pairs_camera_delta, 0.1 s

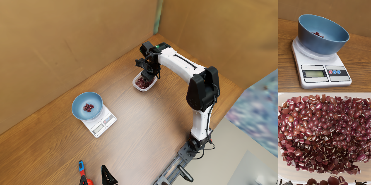R 51 -86 774, -14 36 92, 63 -68 37, 39. L -174 313 493, -37 -78 51, 86 -49 -12, 89. Camera 766, 1 -47 -88

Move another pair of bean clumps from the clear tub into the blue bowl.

R: position x=-1 y=-1 z=-4 rotation rx=+0.3 ry=-0.6 rz=+0.1 grip=-3 | L: position x=+0 y=+0 z=+0 rotation rx=+0.0 ry=+0.0 rz=+0.1
